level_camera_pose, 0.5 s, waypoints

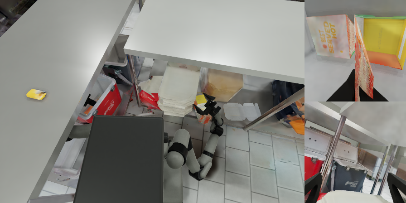R 280 871 475, -75 -44 49, 64 -32 69, 89. L -525 1098 584, 11 98 16, -45 20 -87, 1. Camera 1449, -2 88 47, 100 2 0
R570718369425456549564468569089 L369774396511598516455520413001

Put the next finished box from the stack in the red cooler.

R570718369426455550565468569090 L368777396511598517456520412000
